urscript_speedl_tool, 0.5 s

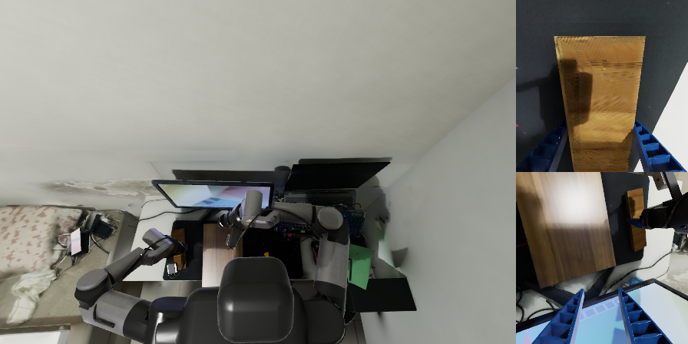R -154 984 266, -47 88 1, -88 -47 1, 39. L -423 1216 190, 0 100 0, -97 0 -22, 65. Camera 1239, 0 87 49, 100 0 0

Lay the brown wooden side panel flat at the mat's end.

speedl(in_tool([0.000, 0.000, 0.000, 0.00, 0.00, 0.00]), a=5) # right
rq_move(155) # right
speedl(in_tool([0.000, 0.000, 0.009, 0.00, 0.00, 0.00]), a=5) # left
rq_move(192) # left
